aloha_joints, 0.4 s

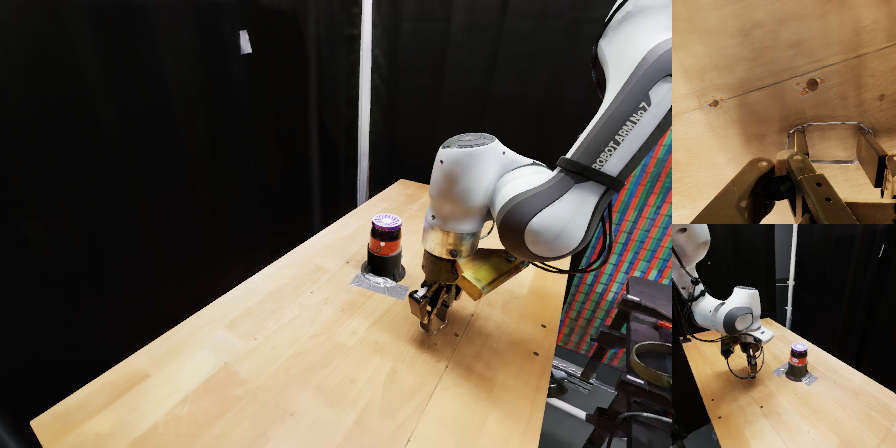R joints 13 26 7 -129 -8 156 43, 501 195 13, 1 -1 -100, 27 96 0, 42. Camera 350 671 473, 56 -68 -48, -77 -63 0
[0.236, 0.461, 0.122, -2.248, -0.148, 2.730, 0.746, 0.47]

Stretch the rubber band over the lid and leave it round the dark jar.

[0.211, 0.420, 0.146, -2.266, -0.125, 2.706, 0.714, 0.47]
